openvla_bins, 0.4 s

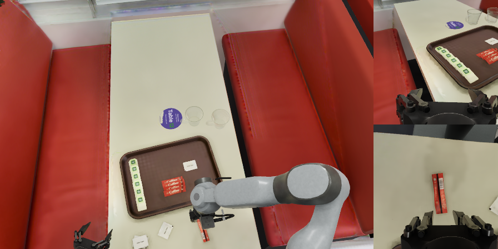R 56 374 1218, 0 49 87, -98 17 -10, 39. L -319 380 1151, 24 -38 89, 96 24 -15, 89. Camera 1308, -1 -50 -87

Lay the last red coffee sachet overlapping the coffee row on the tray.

131 133 130 126 124 115 115 128 128 128 128 128 128 255
